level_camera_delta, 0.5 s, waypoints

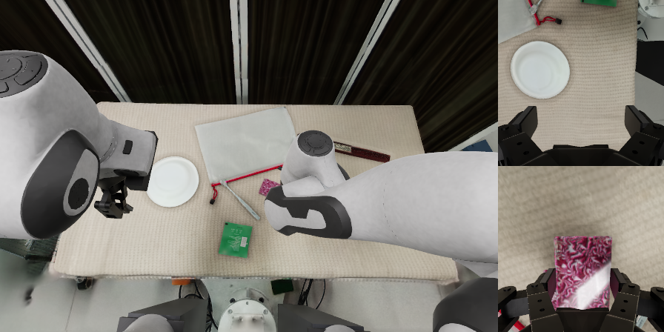R 143 791 237, -1 100 -4, -37 -4 -93, 54. L -218 523 176, -2 100 1, -6 1 -100, 85. Camera 835, 3 92 39, 100 -3 0

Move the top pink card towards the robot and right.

R552505444500500501497
